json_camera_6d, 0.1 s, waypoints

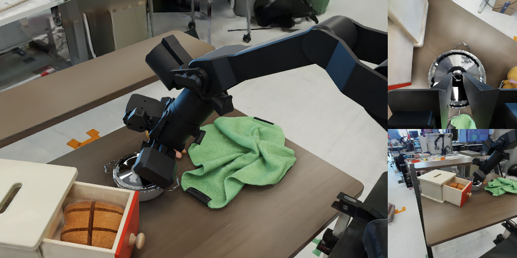R -87 61 721, -56 61 56, 13 -60 79, 14. Camera 540, 0 -79 -61
{"arm": {"position": [-0.087, 0.061, 0.721], "rotation": [-0.816, -0.517, -0.257, 0.131, -0.599, 0.790], "gripper": 0.014}}

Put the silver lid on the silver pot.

{"arm": {"position": [-0.087, 0.064, 0.724], "rotation": [-0.814, -0.523, -0.251, 0.143, -0.601, 0.787], "gripper": 0.000}}
